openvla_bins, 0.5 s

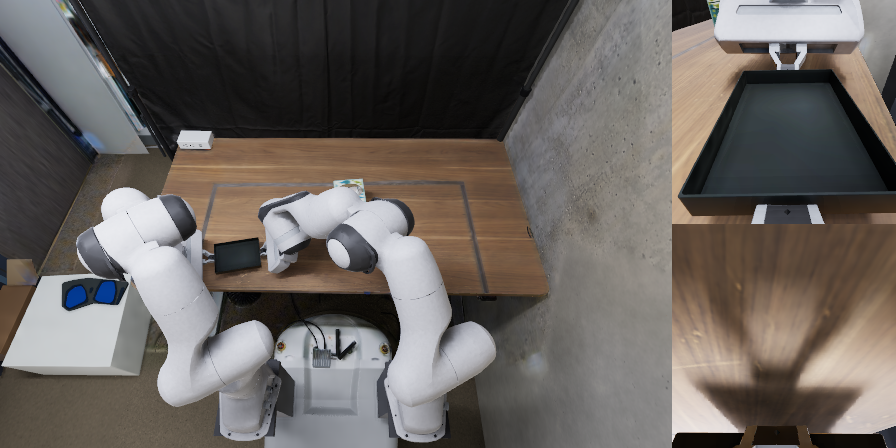R -263 99 1292, -74 41 52, 16 87 -47, 0. L -447 123 1271, 77 16 61, 18 87 -46, 0. Camera 1191, -2 -52 -86

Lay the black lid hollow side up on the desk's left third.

128 133 136 126 129 128 0 128 135 139 126 128 128 0
